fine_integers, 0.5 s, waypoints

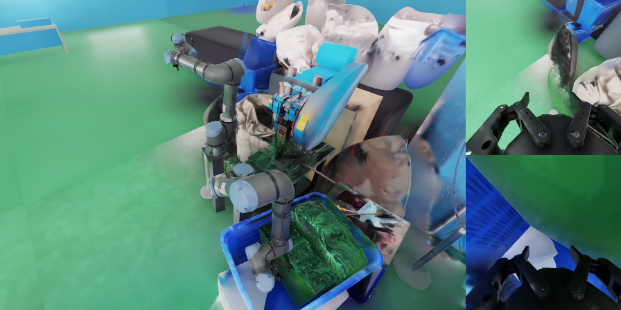R -23 -610 -144, 41 38 -83, 61 -79 -6, 88. L -20 796 478, 15 46 -88, 94 -35 -3, 87. Camera -424 -998 1151, 32 68 -66, 91 -42 0
-2333,-61010,-14399,-26535,-8888,-7708,8757,-2030,79553,47805,-22889,-15775,-5642,8733

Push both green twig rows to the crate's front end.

1207,-60831,-14461,-26516,-8855,-7757,8760,-2024,79541,47776,-22883,-15799,-5650,8734
